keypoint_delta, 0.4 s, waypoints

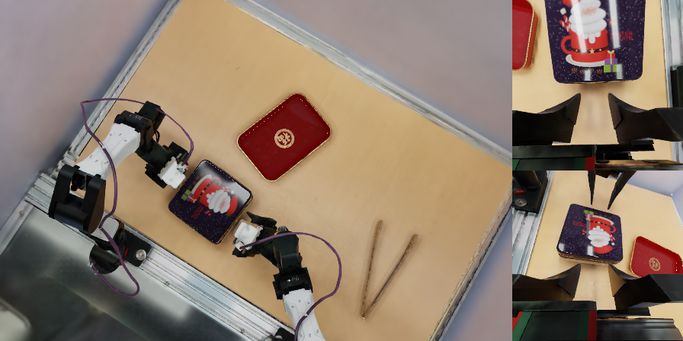R -37 1382 58, -74 39 54, 50 -21 84, 59. L -215 1420 200, 58 68 -45, -61 1 -79, 59. Camera 1485, 0 99 14, 100 0 0

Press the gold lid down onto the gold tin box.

R489522501501502501525535499 L498507493501491490507493497
